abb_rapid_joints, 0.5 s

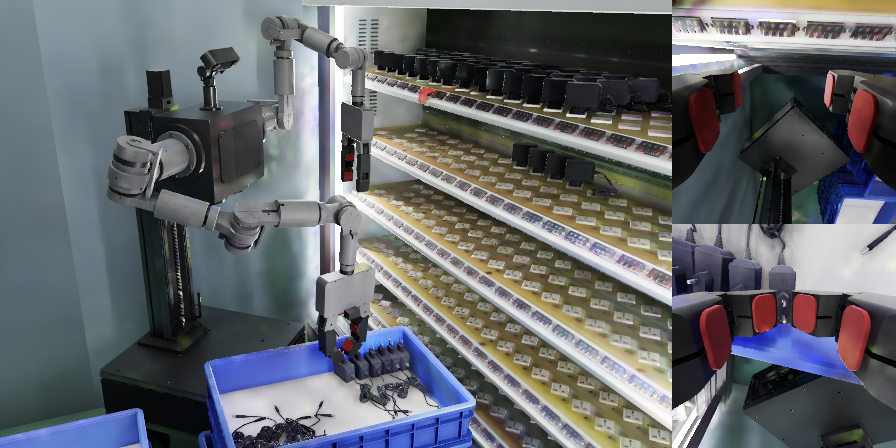R joints 159 -112 21 22 62 -83 -104, 462 -125 82, -7 5 -100, -56 -83 0, 3. L joints -91 88 -105 111 3 73 -60, 308 447 445, -3 2 -100, 66 -75 -3, 106. Camera 986 -1615 1076, -32 88 -34, 94 34 0
T_ROB_R: MoveAbsJ [159.3,-112.2,21.0,22.0,61.5,-83.1,-104.1], vmax, fine, tool0;
T_ROB_R: g_MoveTo 2.8;
T_ROB_L: MoveAbsJ [-91.1,87.6,-104.9,110.7,2.6,73.1,-60.1], vmax, fine, tool0;
T_ROB_L: g_MoveTo 106.0;

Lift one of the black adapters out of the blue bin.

T_ROB_R: MoveAbsJ [159.8,-112.2,18.4,21.2,64.3,-82.3,-104.9], vmax, fine, tool0;
T_ROB_R: g_MoveTo 0.0;
